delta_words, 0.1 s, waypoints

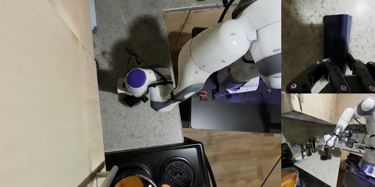R -16 987 150, 0 100 0, 65 0 -76, 33. Camera 1036, 0 99 15, 100 0 0

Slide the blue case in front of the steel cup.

R right 3 up 17 away 24 cw 5 close 33
